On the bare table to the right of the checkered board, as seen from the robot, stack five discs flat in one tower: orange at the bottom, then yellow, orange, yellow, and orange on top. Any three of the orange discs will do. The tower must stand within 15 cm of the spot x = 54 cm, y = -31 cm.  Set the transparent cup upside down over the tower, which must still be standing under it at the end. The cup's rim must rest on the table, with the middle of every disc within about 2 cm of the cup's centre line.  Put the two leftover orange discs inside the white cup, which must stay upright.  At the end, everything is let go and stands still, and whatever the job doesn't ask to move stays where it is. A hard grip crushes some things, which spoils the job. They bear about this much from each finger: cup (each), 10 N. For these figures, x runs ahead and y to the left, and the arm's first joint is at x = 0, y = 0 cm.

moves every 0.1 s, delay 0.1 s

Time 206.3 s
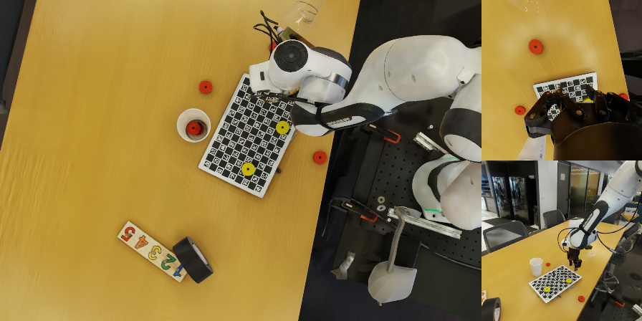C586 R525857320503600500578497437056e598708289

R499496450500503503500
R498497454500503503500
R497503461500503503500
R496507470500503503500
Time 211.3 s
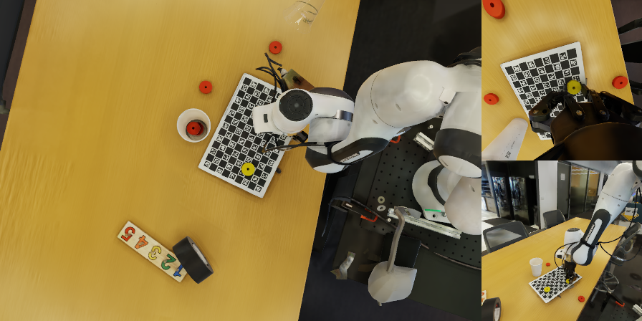C586 R525865298500600500577500436036e593709285

hold
hold
R499490504
R499479509
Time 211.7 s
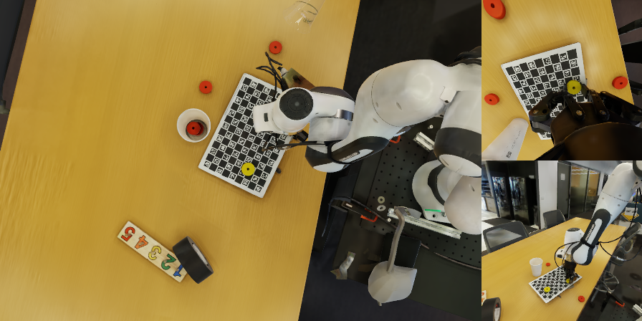C586 R525865299500600500576500436036e594709285

R498475524
R497474538
R497478542
R497485545
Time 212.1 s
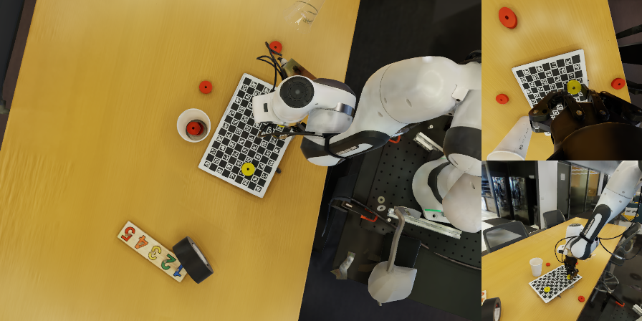C586 R525860305499600499576500435036e597707285

R496490546
R495493546
R493496548
R492500549
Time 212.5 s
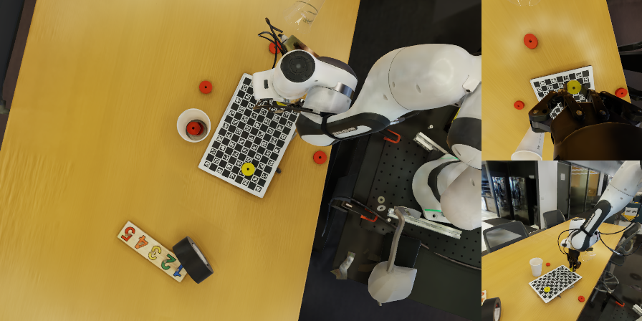C586 R525855320499600500576501435036e600707288

R491503550
R491505551
R491507552
R491507551
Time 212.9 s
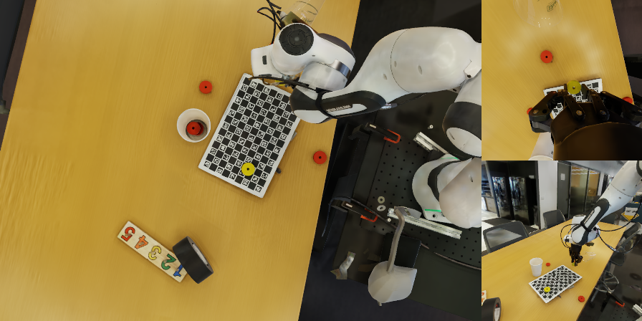C586 R524854334499600501576501435036e600710293

R491510551
R491511550
R491512546
R492518539
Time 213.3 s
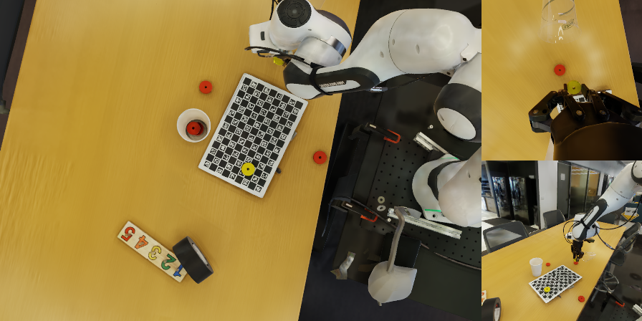C586 R522855348499600500576501435036e598714299

R493522530
R494524523
R496523518
R497521513
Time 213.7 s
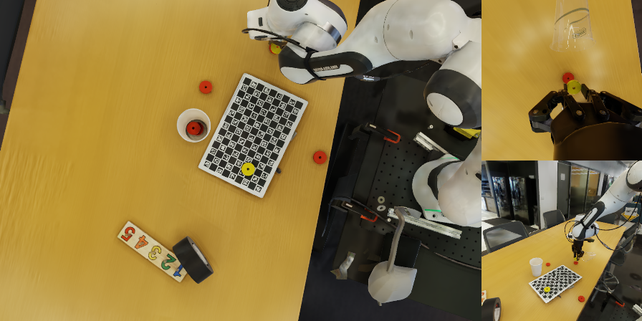C586 R521859354499600499576500435036e597718304

R498518511
R498517508502499498490
R498516508502499498490
R498516508503499498490
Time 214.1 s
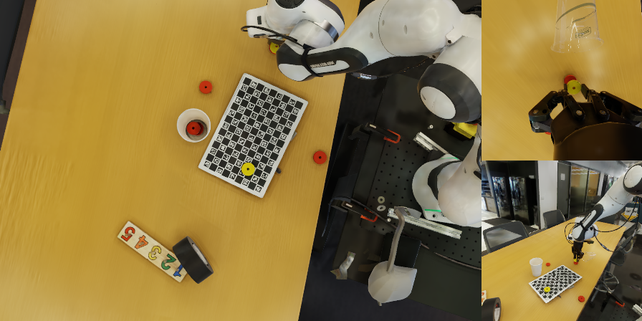C586 R521863355499600498576499435036e596721306

R498517508503499498490
R497514508503499499490
R496512507503500499490
R496509507503500499490
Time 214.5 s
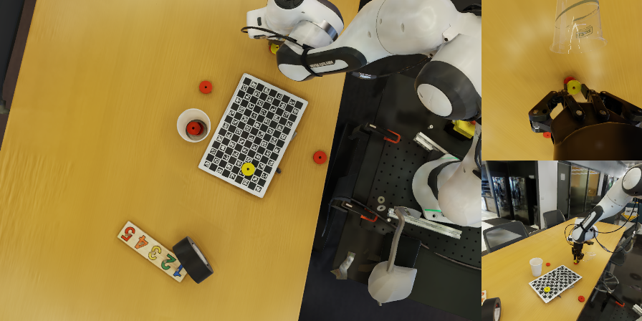C586 R522865355500600497576498435036e595722308

R496508507503500499490
R496507507503500499490
R497507507503499499490
R497506506503500499490
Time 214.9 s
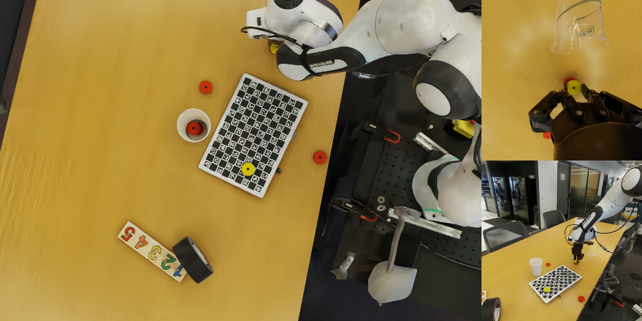C586 R521866356500600498577499436036e594723308

R497505504
R498503502
hold
hold
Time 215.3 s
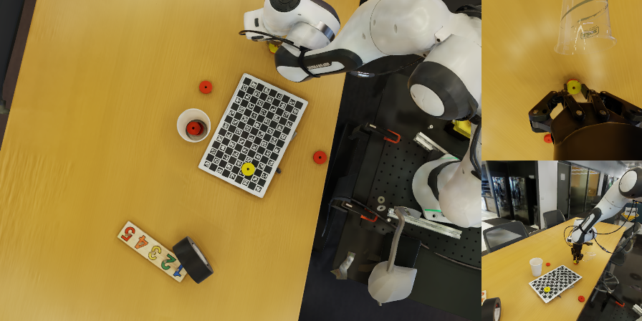C586 R520867357501600500577499436036e593724308

hold
hold
hold
hold
R501499499500500500520
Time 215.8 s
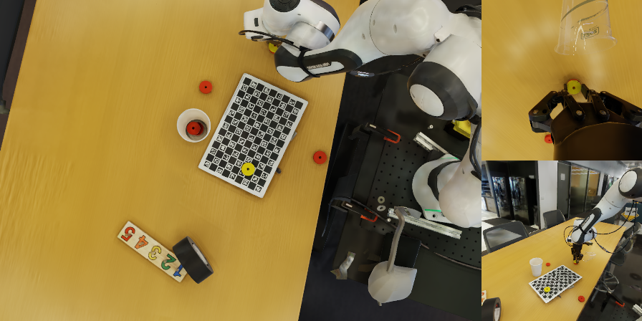C586 R520867357501600500576499435036e593724308

R501499499500500500520
R501499499500500500520
R501499499500500500511
hold
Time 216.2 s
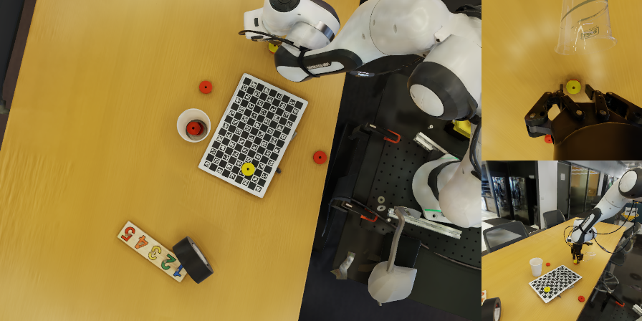C586 R520867357501600500576499435056e593724308

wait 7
R494488495
R488476492
R475474484
R467476477
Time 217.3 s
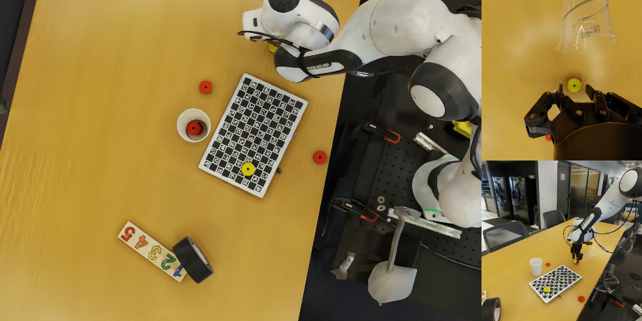C586 R518865357500600501576501435056e592723307

R461481472
R470488478
R469493479
R467496480
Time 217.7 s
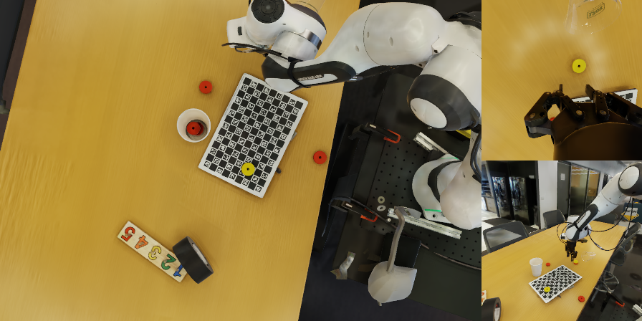C586 R508860350499600502577502436056e590722303

R461498478
R465500482
R462503480
R460505480
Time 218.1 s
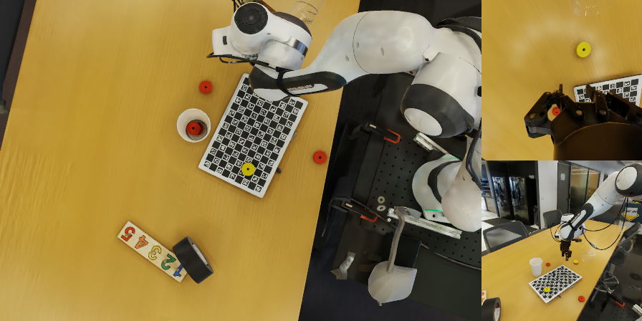C586 R500858343499600502577502436056e586723301

R456506478
R463506482
R461508482
R460509481
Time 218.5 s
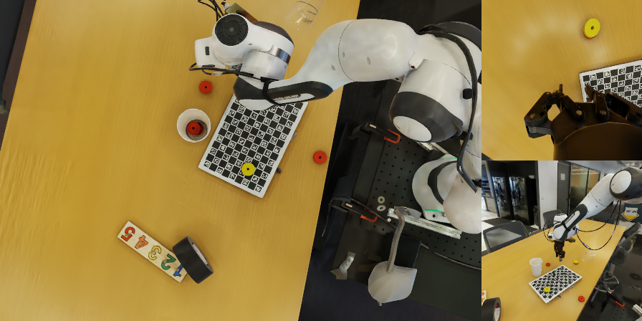C586 R488858336499600501577502436056e581727299

R457510480
R465509484
R469514486
R474518490
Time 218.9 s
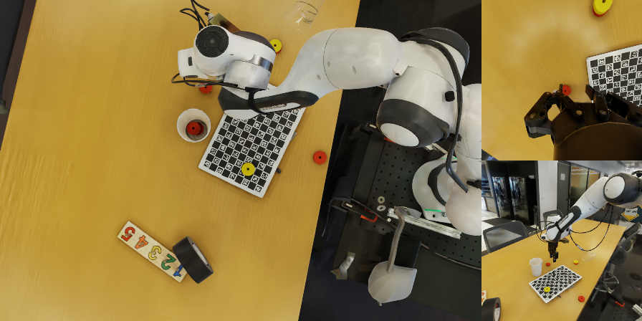C586 R479859331499600501577502436056e576731298

R477520492
R479520493
R484519496
R489518499
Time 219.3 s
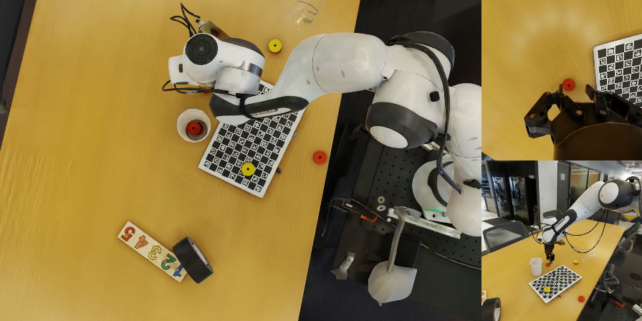C586 R474863328499600501576501436056e572735298

R494517502
R496516503
R497515503
R496514502
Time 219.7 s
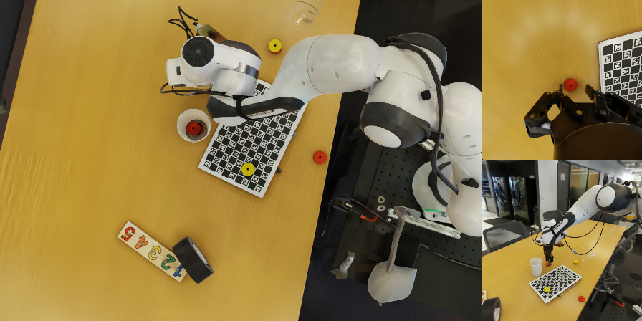C586 R473867327499600500576501435056e570738299

R496513502
R495511501
R495508502
R495506502
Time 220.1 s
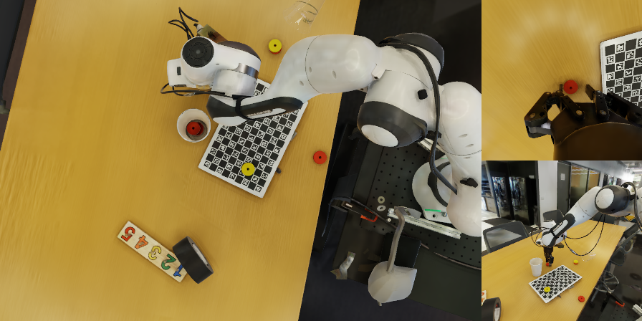C586 R473869327500600500576500435056e570740299

R495505502
R495505502
R496505501
R496505501
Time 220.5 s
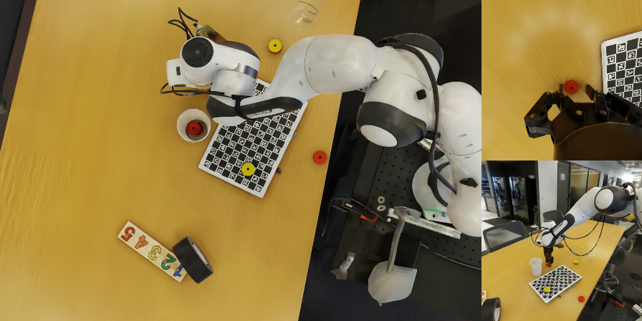C586 R472869328500600500576500435056e569741299

R498504500
R499502500
hold
hold
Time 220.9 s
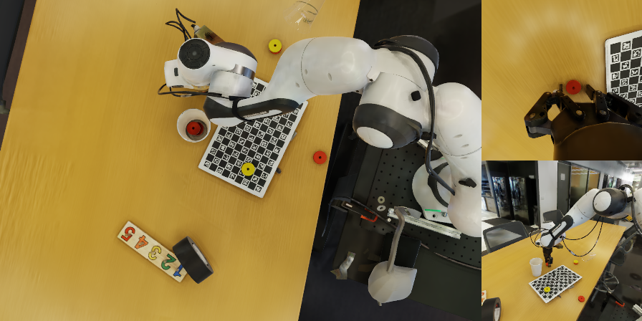C586 R471871328501600500576500436056e568742299

R502499500
R502499499
R502499499
R502499499
R502499499
R502499499
R502499499
R502499499
R502499499
R502499499
R502499499
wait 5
